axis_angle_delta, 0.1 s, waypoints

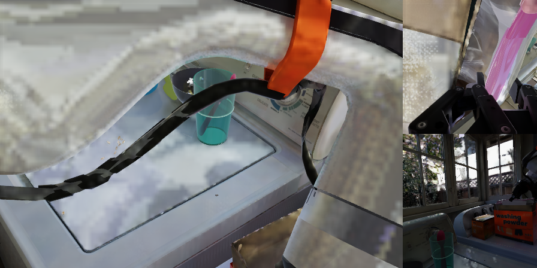R 678 -145 233, 21 77 -60, -37 63 68, 31. Camera 389 -444 658, 29 73 -62, 93 -37 0

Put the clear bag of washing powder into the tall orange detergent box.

position: -0.1 -0.1 0.0; rotation: -0.64 0.67 0.38 0.5; gripper: 0.0
